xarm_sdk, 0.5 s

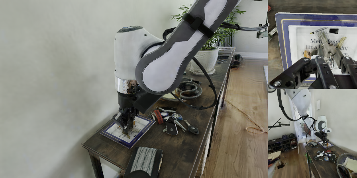R 678 98 25, 14 -1 -99, 5 100 -1, 26. Camera 380 452 396, 53 -73 -43, -83 -56 -8
arm.set_servo_cartesian([677.6, 98.4, 25.4, -179.5, 7.9, 177.4])
arm.set_gripper_position(254)

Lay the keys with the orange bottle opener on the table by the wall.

arm.set_servo_cartesian([682.4, 76.8, 124.0, -179.9, 7.7, 177.3])
arm.set_gripper_position(3)
